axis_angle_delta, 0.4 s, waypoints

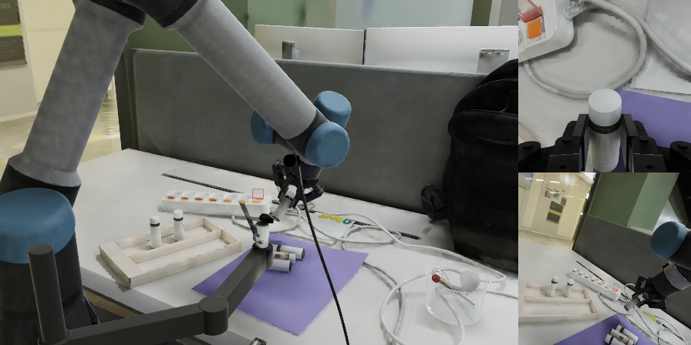R 604 -73 122, 24 46 -85, 17 -88 -44, 21. Camera -352 -606 566, 79 51 -33, 54 -84 0

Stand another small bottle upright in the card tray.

position: -2.3 8.8 -2.0; rotation: 0.12 -0.71 0.69 27.9; gripper: 0.0
